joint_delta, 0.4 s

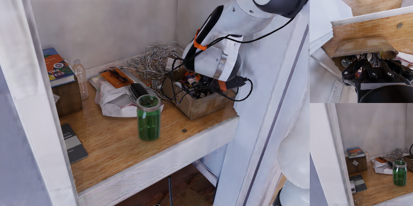R joints -14 22 -5 -133 34 173 -39, 552 -216 89, 33 -5 -94, 20 98 2, 31. Camera -81 509 756, 64 -48 -60, -60 -80 0

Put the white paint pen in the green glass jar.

R492496510488504524491499
